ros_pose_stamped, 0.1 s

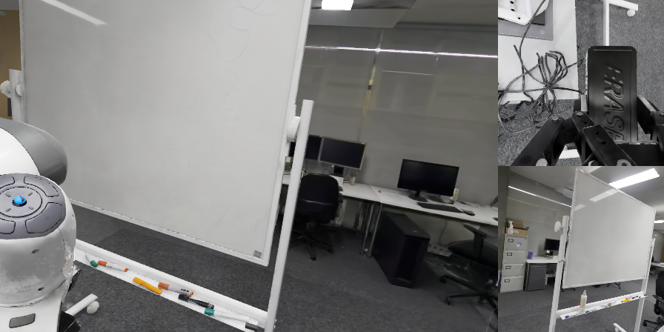R 85 -327 293, 31 45 -84, 94 -3 33, 51. Camera -170 -728 685, 95 24 -21, 27 -95 13
pose: {position: {x: 0.0848, y: -0.3266, z: 0.2931}, orientation: {x: -0.660, y: -0.696, z: -0.280, w: 0.044}}
gripper: {position: 0.0509}

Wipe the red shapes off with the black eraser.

pose: {position: {x: 0.0880, y: -0.3204, z: 0.2882}, orientation: {x: -0.642, y: -0.716, z: -0.271, w: 0.030}}
gripper: {position: 0.0106}
